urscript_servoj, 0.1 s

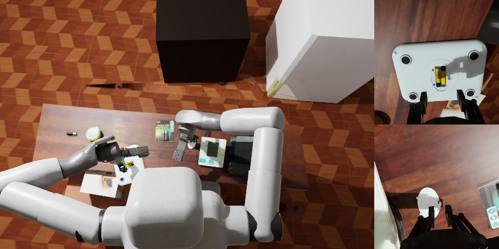R joints 90 12 -128 -87 5 4 51, 359 -35 22, 0 0 -100, 35 94 0, 19. L joints -91 71 125 -129 -43 63 -23, 241 263 65, 0 1 -100, -96 -27 0, 51. Camera 48 -38 1214, 31 1 -95, -1 -100 -1
servoj([1.5760, 0.2062, -2.2274, -1.5210, 0.0840, 0.0742, 0.8924]) # right
rq_move(190) # right
servoj([-1.5964, 1.2429, 2.1734, -2.2577, -0.7526, 1.1012, -0.3938]) # left
rq_move(75) # left

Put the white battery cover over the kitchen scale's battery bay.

servoj([1.5663, 0.2016, -2.2326, -1.5114, 0.0794, 0.0725, 0.8884]) # right
rq_move(73) # left
